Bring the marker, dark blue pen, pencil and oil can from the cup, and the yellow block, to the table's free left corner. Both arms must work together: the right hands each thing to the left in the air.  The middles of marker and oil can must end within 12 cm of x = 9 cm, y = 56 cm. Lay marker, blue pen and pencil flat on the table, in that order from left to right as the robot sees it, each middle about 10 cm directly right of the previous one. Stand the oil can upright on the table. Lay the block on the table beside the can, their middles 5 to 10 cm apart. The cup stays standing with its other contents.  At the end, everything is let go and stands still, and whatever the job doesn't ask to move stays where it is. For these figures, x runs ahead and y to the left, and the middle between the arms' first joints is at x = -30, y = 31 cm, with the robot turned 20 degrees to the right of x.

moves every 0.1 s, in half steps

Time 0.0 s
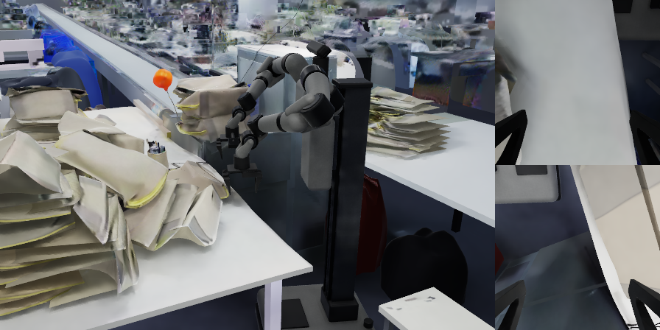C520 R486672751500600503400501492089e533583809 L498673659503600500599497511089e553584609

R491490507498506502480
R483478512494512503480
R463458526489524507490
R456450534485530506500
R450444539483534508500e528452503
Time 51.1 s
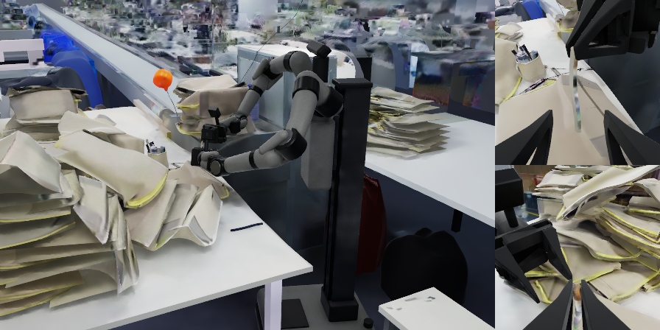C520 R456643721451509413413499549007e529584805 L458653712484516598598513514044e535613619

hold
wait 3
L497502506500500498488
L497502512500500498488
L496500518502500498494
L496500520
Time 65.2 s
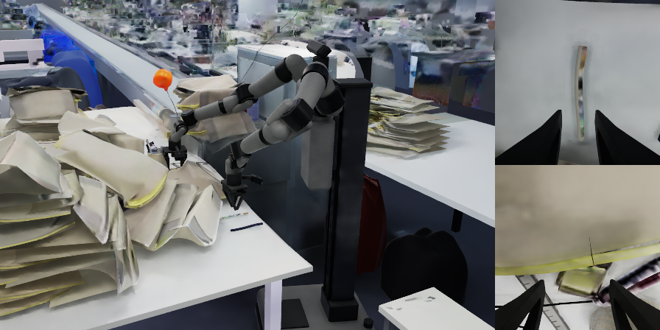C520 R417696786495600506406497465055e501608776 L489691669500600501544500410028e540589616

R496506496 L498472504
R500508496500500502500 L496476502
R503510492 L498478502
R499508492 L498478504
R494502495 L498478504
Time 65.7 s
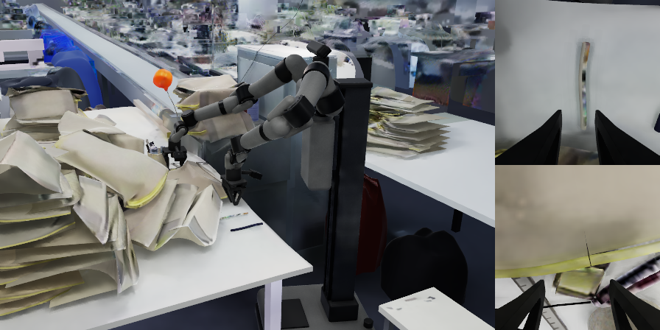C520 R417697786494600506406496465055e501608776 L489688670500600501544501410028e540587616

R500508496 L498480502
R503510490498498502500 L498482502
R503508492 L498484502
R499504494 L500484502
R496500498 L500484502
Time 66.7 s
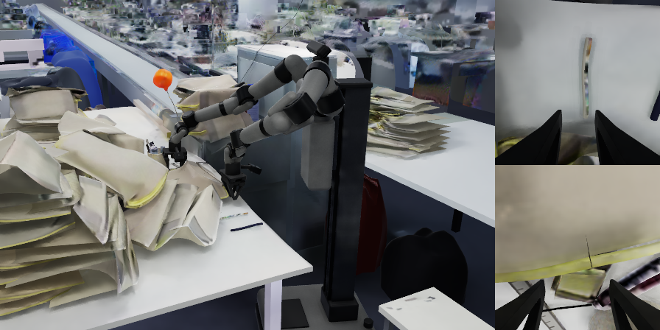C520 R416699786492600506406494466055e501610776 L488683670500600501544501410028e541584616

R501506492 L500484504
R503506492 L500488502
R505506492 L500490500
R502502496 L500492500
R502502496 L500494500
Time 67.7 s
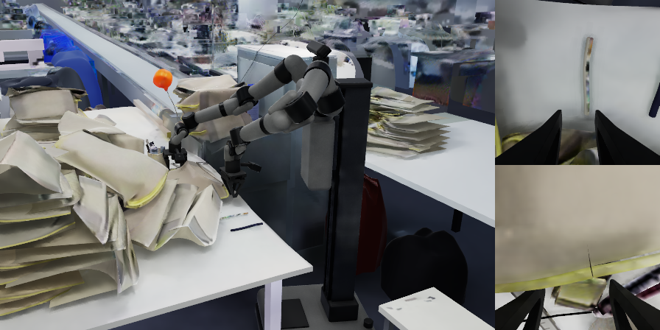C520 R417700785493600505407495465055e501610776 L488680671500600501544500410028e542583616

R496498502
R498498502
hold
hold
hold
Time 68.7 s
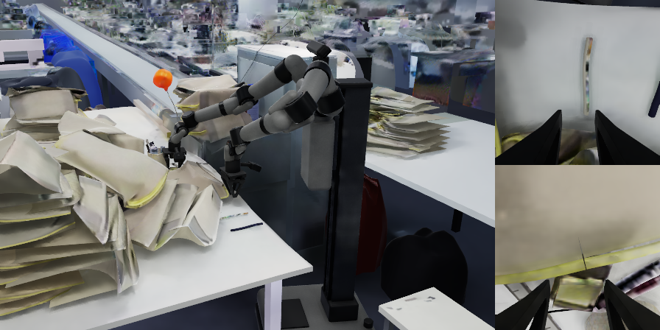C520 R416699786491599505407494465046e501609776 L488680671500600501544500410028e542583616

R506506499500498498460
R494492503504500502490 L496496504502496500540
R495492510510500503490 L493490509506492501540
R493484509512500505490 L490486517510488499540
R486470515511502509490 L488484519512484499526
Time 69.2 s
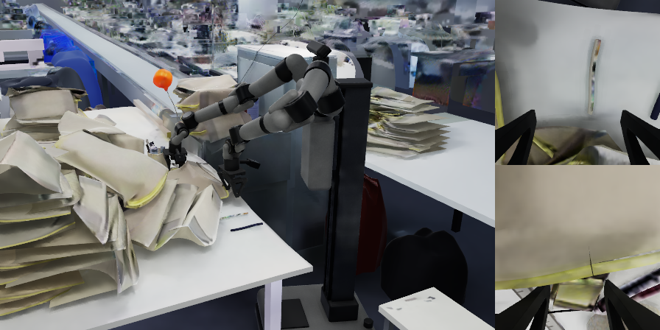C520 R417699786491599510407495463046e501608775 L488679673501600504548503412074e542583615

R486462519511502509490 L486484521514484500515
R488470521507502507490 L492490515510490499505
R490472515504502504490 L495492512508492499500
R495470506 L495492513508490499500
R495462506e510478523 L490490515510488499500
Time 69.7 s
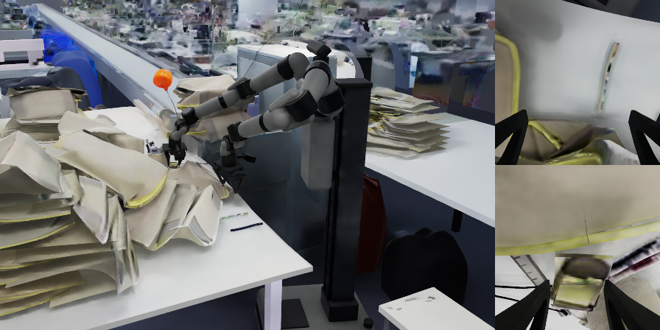C520 R415692788488598515407494464046e501602776 L485674676501599512557509419088e542582615

R493460509e511478525 L492492515510488499500
R499464512502504500490 L492492515510488499500
R501476510 L495494512508492501500
R504476504500506500490 L495494512508494501500
R506472499498506498490 L495494512508492499500
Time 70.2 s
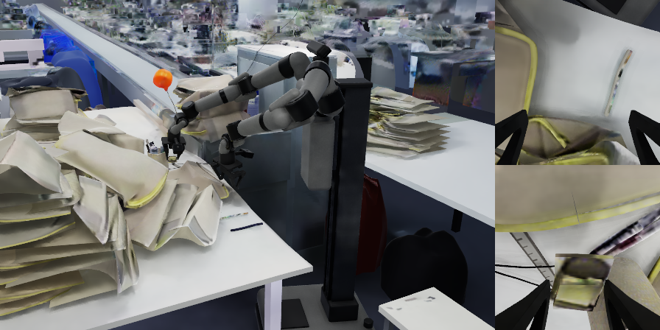C520 R415685788487598515406493466046e503598780 L484672679501598519563514424088e542582615

R508466501498508498490 L493494513508490499500
R506464505498510498490 L493494511508490501500
R508466503498508498490 L495494513508492501500
R508468501498508498490 L493494511508492499500
R508470499498508498490 L493494511508490499500
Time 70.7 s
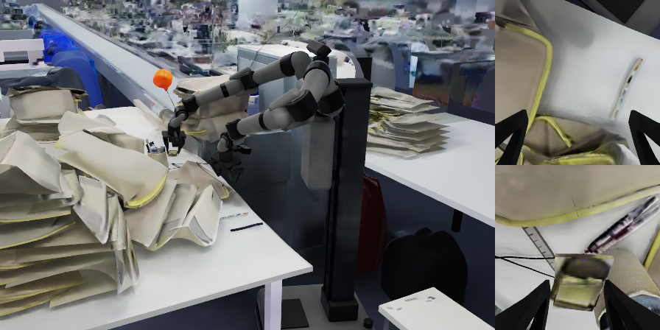C520 R416678787489599513404493472046e505593783 L482670682500597524568518429088e542582615

R510470497496510498490 L493494511508490501500
R513472495496512496490 L493492513508490501500
R515472496496512496490 L493492513508490499500
R513472493494512495490 L493492513508490499500
R515472494494512495490 L493492513510490499500
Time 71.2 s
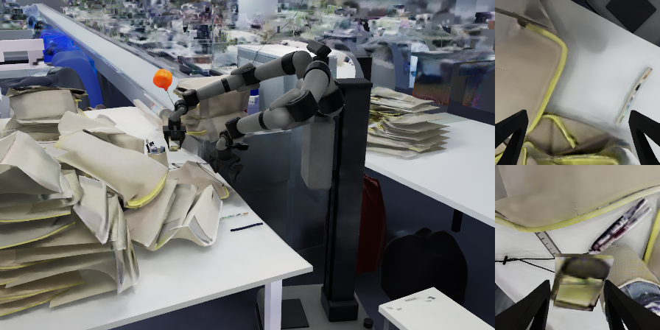C520 R418671784493599508402495481046e507589786 L481667685499595530574521436088e543582615

R515472496496514498490 L492492515510490499500
R510482497498510498490 L493496507506492501500
R513490493496510496490 L495496510506492501500
R518494484493514493490 L493492513508490499500
R520492478492516495490 L490488517510488499500
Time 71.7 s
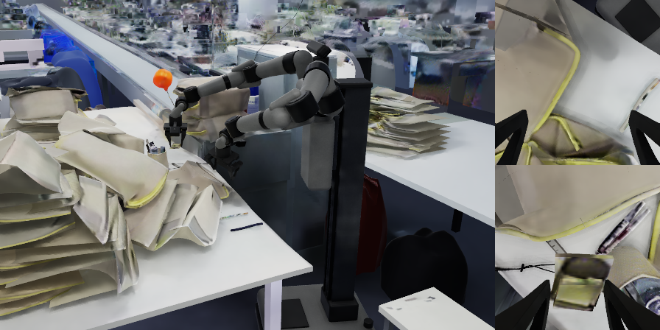C520 R421668781497600504400497492046e508586787 L479665687498593536579524443088e543583614

R520490478492516495490 L488488517512486499500
R518490486494512495490 L492490515510488499500
R518492486494514495490 L491492513510488499500
R520494482495516493490 L490490515510488501500
R522496478493516493490 L490490515510488499500
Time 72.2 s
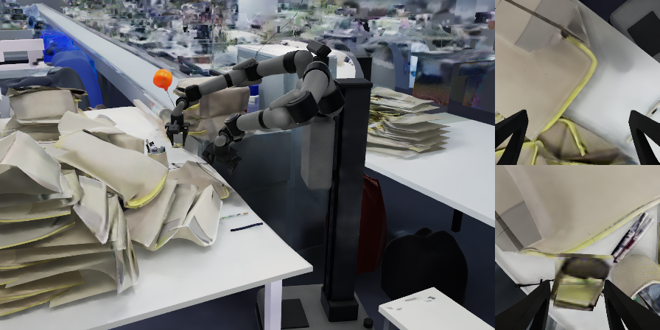C520 R424666776499600499400499503046e510584788 L477662691495590542583527452088e543583614

R522496478493516493490 L490488517510488499500
R520496484494514495490 L489490513510488501500
R518496484494514495490 L492490515510488499500
R518494482494514495490 L492490515510488499500
R518494480494516495490 L488490515510488499500
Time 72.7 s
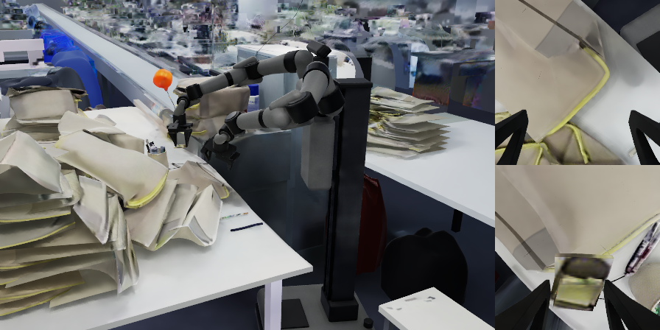C520 R429665770504600492401505515046e510583789 L475658694492587549588530463088e543583614

R518494480494516495490 L490490515510486499500
R516496484494514497490 L491492513508488499500
R516498484494514497490 L492490515510490499500
R518498484494516495490 L488490515510488499500
R518496482494516495490 L490488517510486499500
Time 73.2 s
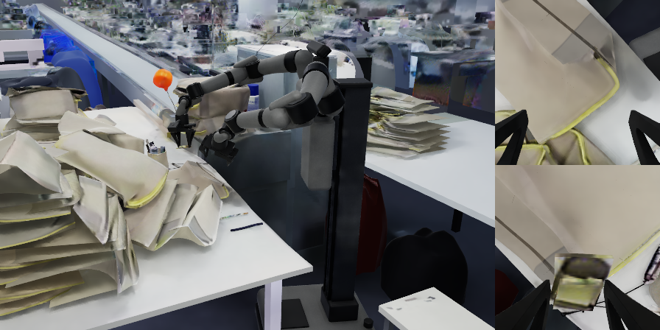C520 R433664763506599485405510528046e511582789 L473655697487582555592531475088e542584614

R516492480492516497490 L490488517510486499500
R514494483494514497490 L492490517510490501500
R516496486494514495490 L490492517510490501500
R514494479494516495490 L490490517510488499500
R516494478492516497490 L490488519510488499500
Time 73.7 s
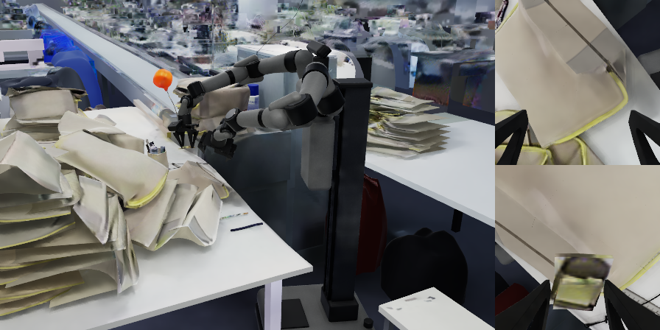C520 R437662757507597478409516538046e512582790 L471651701482578560594532487088e542585614

R516496478492516497490e505506511 L490488519510488499500
R516496484494514495490 L492490515508490499500
R520502486495514493490 L492490515508490499500
R520502482494516495490 L490490517510488499500
R518498478492516495490 L490488519512486499500
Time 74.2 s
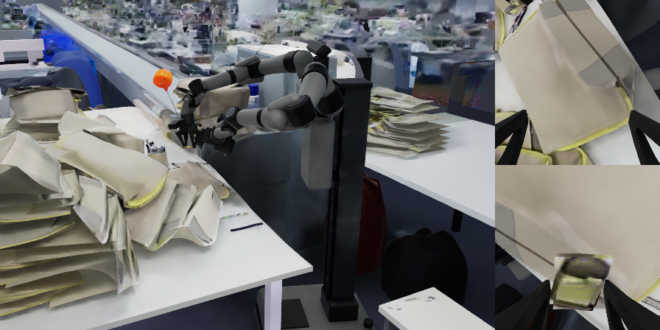C520 R440660751507595470415521548046e512583792 L468648705477573564595531499088e541586614

R520498480492516495490 L490490517510486499500
R518502486494514495490 L492492515508490499500
R520502486495514493490 L490490515508490499500
R520502482495516493490 L490488517510488499500
R520500478495516493490 L490488517510488499500
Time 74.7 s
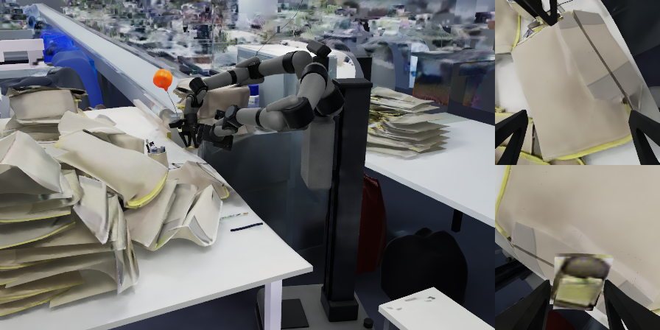C520 R444659746506593464421527556046e513584793 L466645708472569567595530509088e540587614

R520502478495516493490 L492490517510488499500
R518502484494514495490 L490492515508488499500
R520502486494514495490 L492494515508490499500
R522502484495516493490 L490496517508492499500
R522502482495516493490 L490498517506492499500
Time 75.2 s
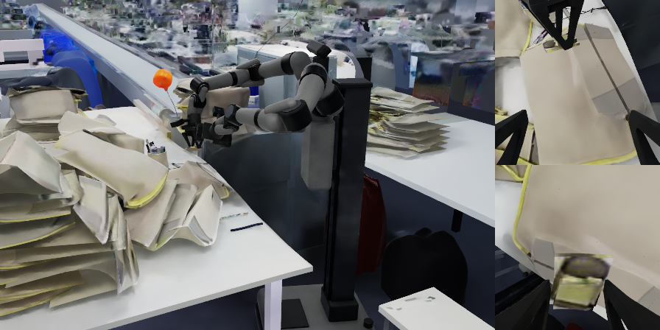C520 R447658740504590458430533563046e513587795 L464642711467564569594528519088e538590615

R522502482495514493490 L490498515506490499500
R520502486495512493490 L491498511506490501500
R515502494497508494490 L493502507504494500500
R513502493498508496490 L495506510
R513502491498508496490 L493506509
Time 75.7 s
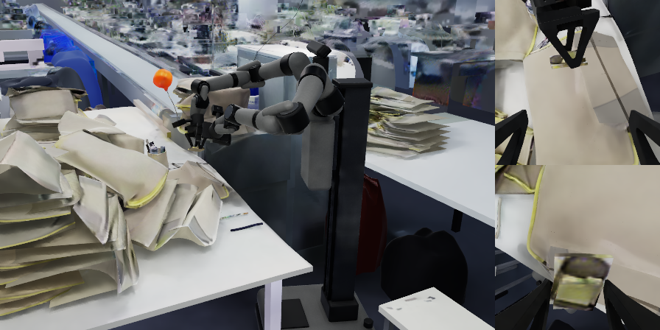C520 R450657736503588453438538568046e514589796 L463641715464561571593527524088e536592616

R515502490496508496490 L491508507
R513502491496508496490 L490510503
R511502493498508498490 L492510503500496500500
R511502493498506498490 L491510505
R511502491498506498490 L492510503
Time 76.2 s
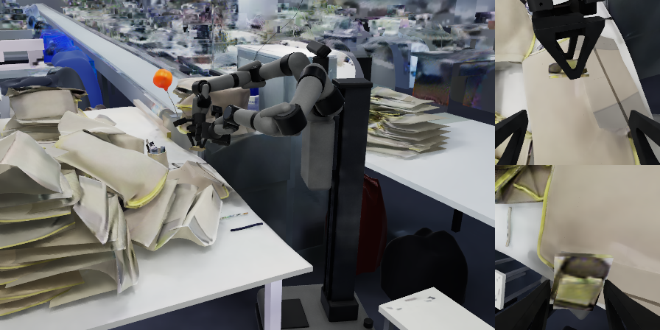C520 R452655733501586450442541570046e515589797 L463642716464561571593526525088e534593617

R511506493498506496490 L492508503e493498505
R511506493498506496490 L492508501500496500500
R511504495498506498490 L494510501
R510504499 L494504503
R508504499498504498490 L494506503
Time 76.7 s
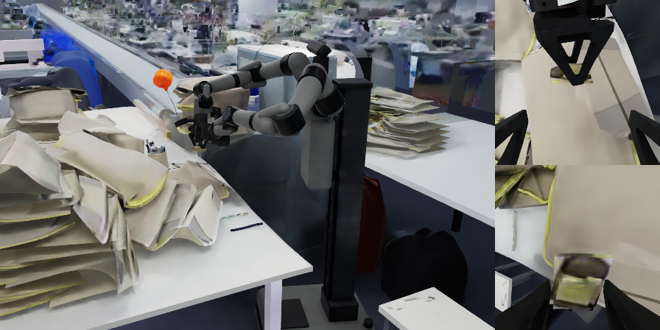C520 R453655731500585448446544572046e515589798 L462643717464561570593525526088e533594618

R509504495 L494508503
R511504493498504496490 L494510503
R513504493498506496490 L494510503
R511504493498506498490 L494510503
R511504495500506498490 L496510504
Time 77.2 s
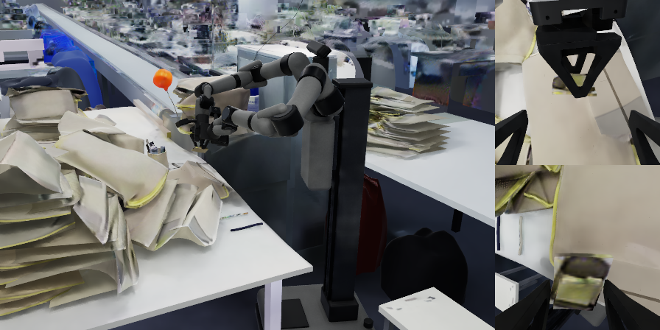C520 R454655729499584446449546573046e516588798 L461643719464561571593526526088e532594619

R506502499 L496510500
R504502502 L496510498
R504502502 L496510498
R504502502 L496508498
R504502502 L496508498
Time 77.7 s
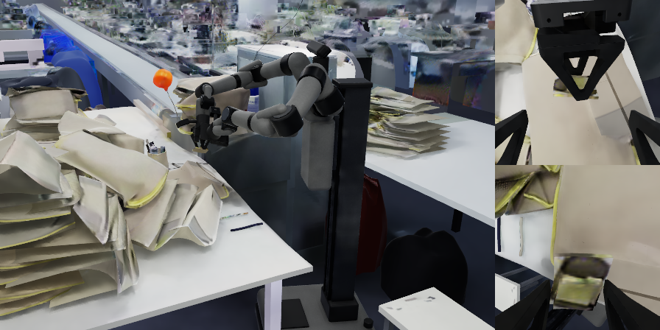C520 R455656729498584446451547573046e516588798 L461644719464561571593525526088e532595619

L496506498
L498504498
hold
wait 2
L497506506500500500488
L493512511500500500488
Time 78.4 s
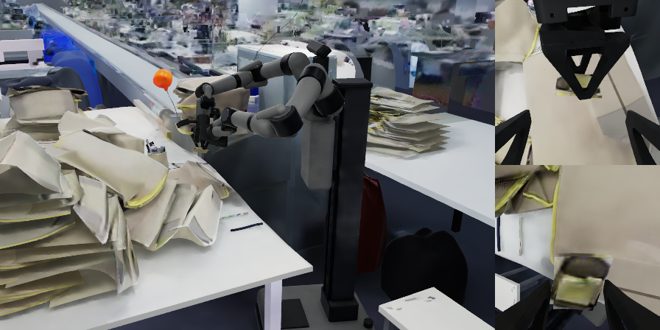C520 R455656729499584446451546574046e516588798 L460645719463561570593526526083e532595619

L492516515500500500494
L492516515
L492514515
L493512513
L493510513
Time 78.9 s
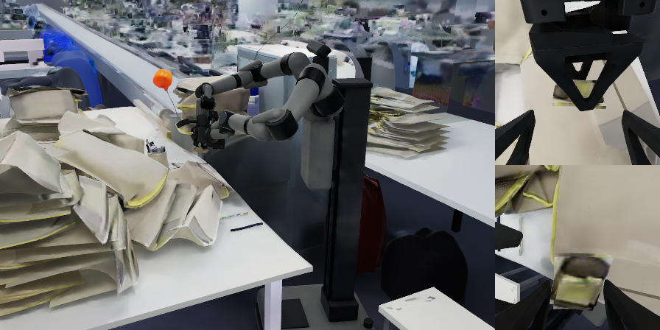C520 R455656729499584446451546574045e516588798 L458648722463561570593526526076e528599622

L495508508
L497508506500502498500
L495508506
L495508510
L499506512
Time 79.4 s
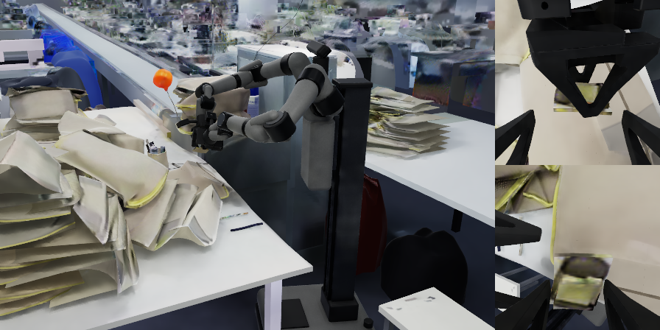C520 R455656729499584446451546574045e516588798 L456650724463561570593526527076e527601624

L499506510
L497508508
L497508508
L499508510
L499506508
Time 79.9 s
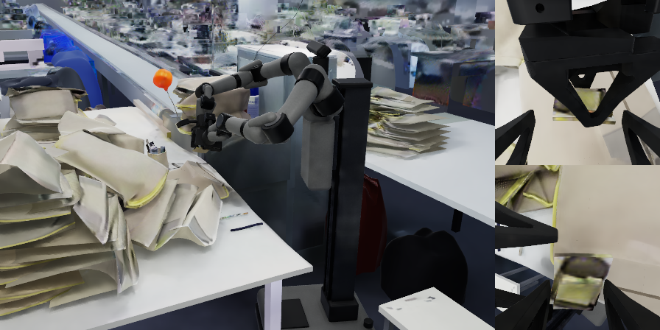C520 R455656729499584446451546574045e516588798 L455652726463560570593526526076e525602626

L501506506
L499506506
L499508506
L499508506
L499508508
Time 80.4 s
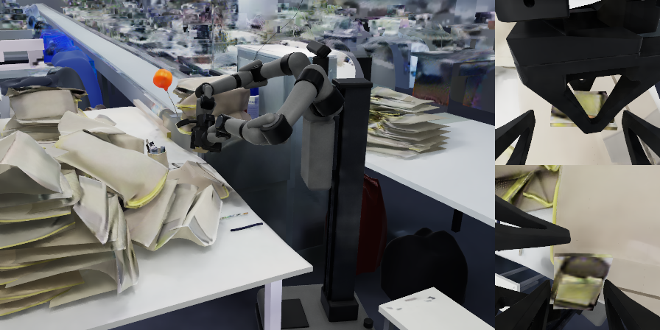C520 R455656729499584446451546574045e516588798 L454653727463561571593526526076e524603627

L499504506
L500504502500502498460
L500502500500502498460
L502502500500502498460
L498500498500500500460
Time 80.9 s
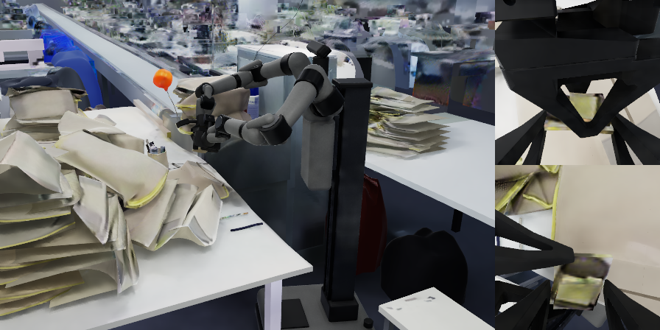C520 R455656729498584446451546574045e516588798 L455654728464561571593525526054e524604627

L498500498500500500460
L498500498500500500460
hold
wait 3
R502500500500498498515
R502500500500498498515
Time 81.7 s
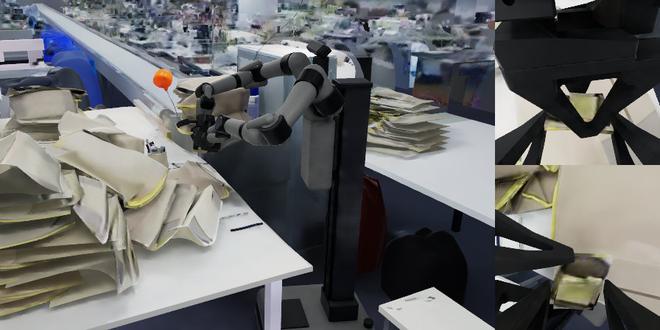C520 R455656729498584446451546574046e516588798 L455654728465561571593525525054e524604627

R500500500500500500514
R494498495
R494500499 L500496502
L502496502
hold
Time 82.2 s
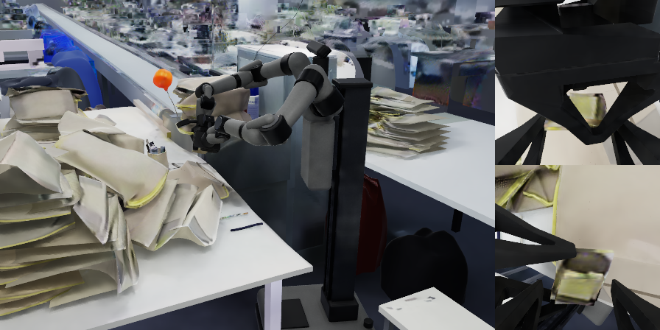C520 R455656729499584446451547574059e516588798 L455654728465561571594525525054e524604627

R498494504 L505492492
R499490508 L510484485
R499488508 L510484483
R501486512 L510486481
R500484514 L510488479502498500490
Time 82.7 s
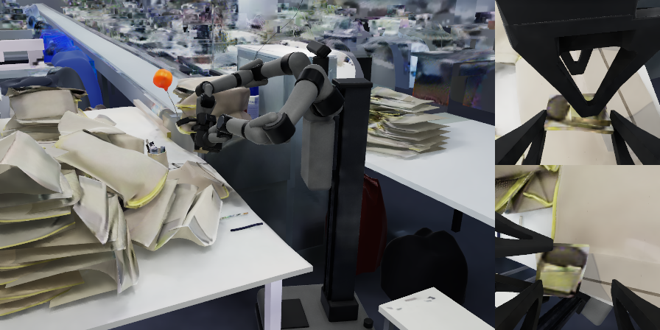C520 R455654730499584446451546574059e517587799 L457652724464561570593525526054e527602624

R500484516 L513490473
R499480514 L513490473502498498490
R499482514 L511492475
R496484516500502500517 L511496477504496498490
R492486515500502502517 L512502477504496498490
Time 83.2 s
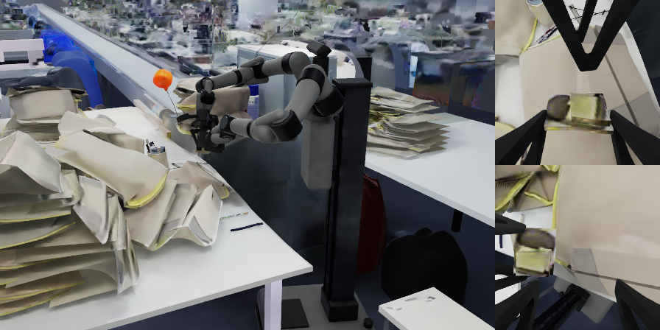C520 R455651733498584446451546574070e518585800 L459651717463560570593525528054e532599619

R492488517500502502510 L513506475504496498490
R492488519 L513508473504494498490
R492490519502502502500 L515508475504494498490
R488492517 L516510478
R484496518502504504500 L515510475502496498490
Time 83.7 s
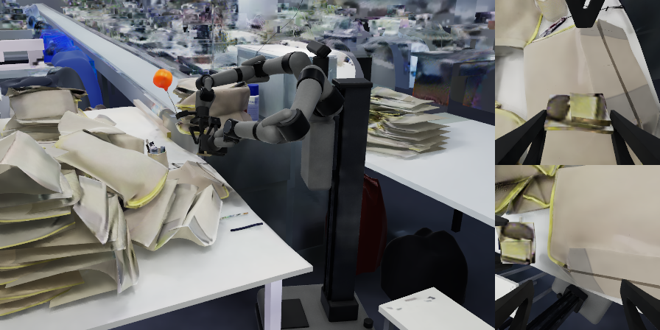C520 R453649736496584447451545575075e519584800 L461652711460559570592525532054e537597616

R484500518502504504500 L515510473502496498490
R484502518502504504500 L515508473504496498490
R482500516501504506500 L513510475504496498490
R482500516501504506500 L515510475502496498490
R484502516500504504500 L514510477502496498490
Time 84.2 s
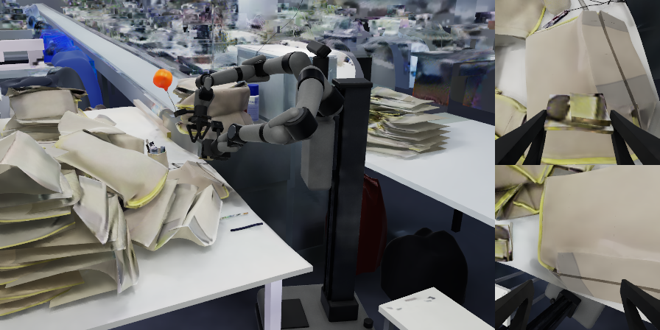C520 R449648739491585448451541577075e520583801 L464654704458558570591523535054e542595613

R482504516500504504500 L515508475504494500490
R482506520502506504500 L515510473504494498490
R484504518502506504500 L515510475
R482504518502506504500 L513508475502496498490
R482504520502506504500 L514508477504496498490
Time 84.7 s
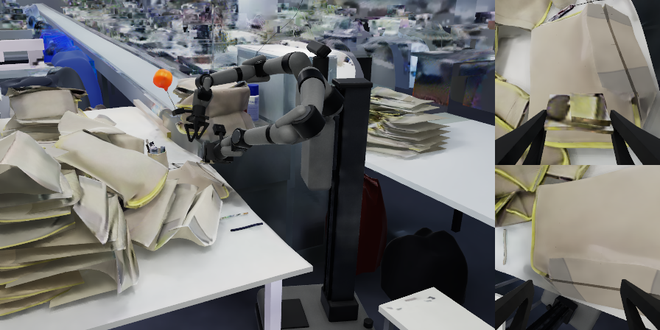C520 R446649742486585449452539578075e520583801 L466655698455556570589523539054e547593610

R482506520502504504500 L517510476
R482504520501504506500 L515510473504496498490
R482504518500504504500 L514508477
R484504516500504504500 L516510478502496498490
R482504516502506504500 L514508477502496500490
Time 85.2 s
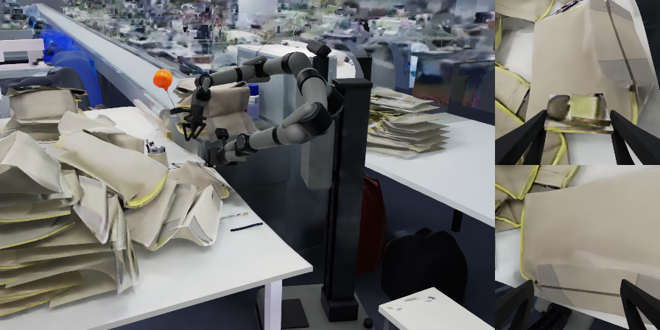C520 R442650746482585451452536580075e520584801 L468657692453555569588521542054e552591609

R484504516502504504500 L515510475504496500490
R482506520502506504500 L515510473504496498490
R482506518502504504500 L513510473502494498490
R484504516502504504500 L513510473
R482504516501504506500 L515510475502496498490
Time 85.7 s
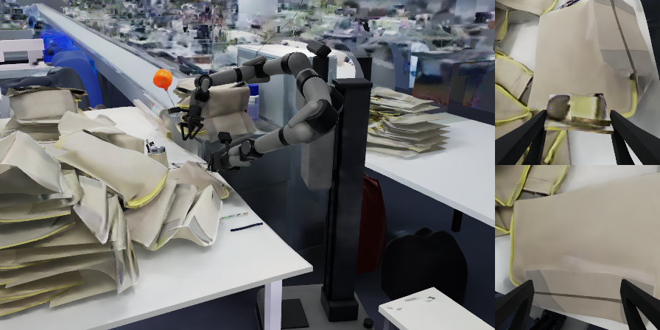C520 R438650749477585453453533582075e520584802 L471658685450553569586521546054e557588608

R482504516499504506500 L515510473504496498490
R482506518502506504500 L515512471504496498490
R484504520502506504500 L513512473502496498490
R482502518502504504500 L513514471500494498490
R482504518502504504500 L513512473502494498490
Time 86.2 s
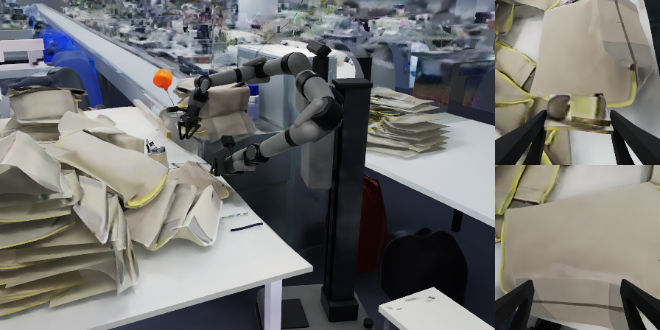C520 R434651753472585455455530584075e520585802 L474660679448551569585519549054e560586607

R482506518502506504500 L513512469
R485506512500504504500 L512512467502494498490
R484506514500504504500 L513512471
R482504516502504504500 L515512473502496498490
R484504514502504504500 L513512471504496498490
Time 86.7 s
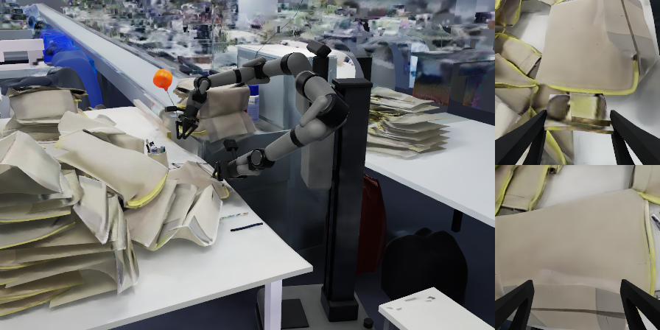C520 R430651756467584457456527586075e520586802 L476661672446550568583519553054e564584607

R482504514499504506500 L513514469502494498490
R482504514499504506500 L515514469502494496490
R484506518 L513510473
R484504516502504504500 L513512471502496498490
R484504514502504504500 L515512473504496498490
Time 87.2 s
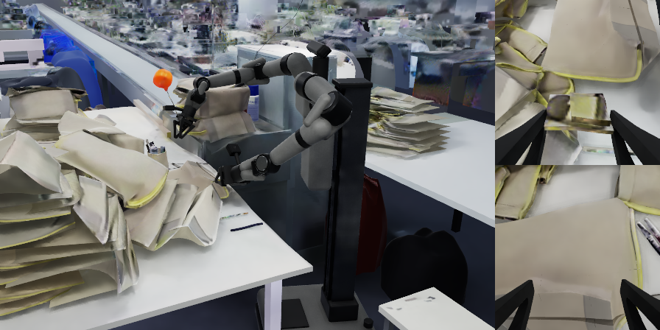C520 R426652759462583458458525587075e519586802 L479663665443549566581518556054e566582607

R484506514502504504500 L515512471504494496490
R482506516502504504500 L515512469504494496490
R482506516502504504500 L513510473504496498490
R482506514501504506500 L515514473502496496490
R482504514501504506500 L515512473502494496490
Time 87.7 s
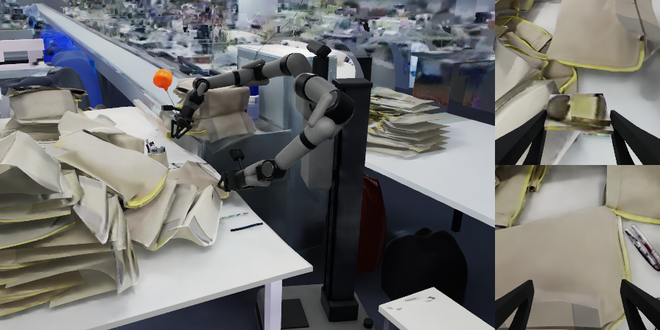C520 R422653762458582461459522589075e519587801 L482665659441548565579517559054e568581607

R484506516502504504500 L515510471504494498490
R482504518502504504500 L513512469504494498490
R484504514500504504500 L513512471504496496490
R485504512500504504500 L515512473504496496490
R484506514502504504500 L513510473502494498490
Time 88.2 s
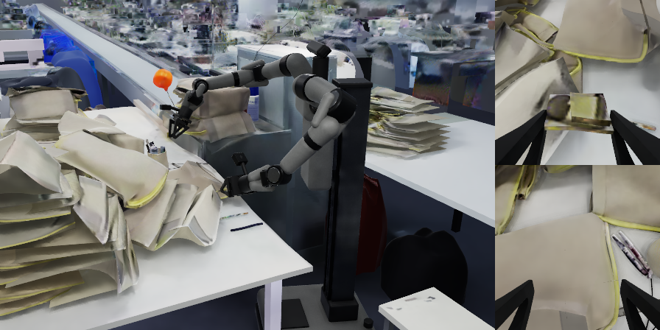C520 R419653766454581463461519590075e518589801 L484666652439546565577515562054e569580607

R482506514502504504500 L515512471502494498490
R482506514501504506500 L513510469504494498490
R484506514500504504500 L513512469504494496490
R486506517500504504500 L515512473504496496490
R484506516502504504500 L515510473504496498490
